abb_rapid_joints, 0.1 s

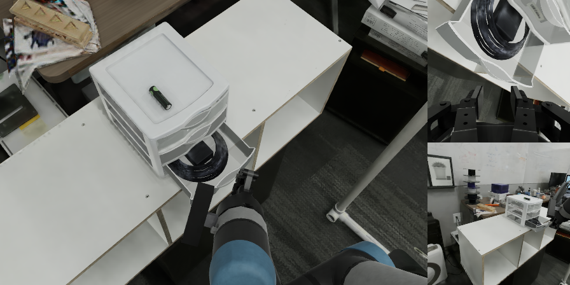R joints -193 -76 142 -194 -111 -53, 479 -67 80, 47 -48 -74, 36 -66 66, 32. Camera 316 141 785, 34 -30 -89, -65 -76 1
MoveAbsJ [-193.5,-75.9,142.1,-194.0,-110.9,-53.5], vmax, fine, tool0;
g_MoveTo 32.0;

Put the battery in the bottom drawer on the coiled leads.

MoveAbsJ [-196.0,-83.9,136.8,-171.2,-105.3,-42.4], vmax, fine, tool0;
g_MoveTo 31.9;
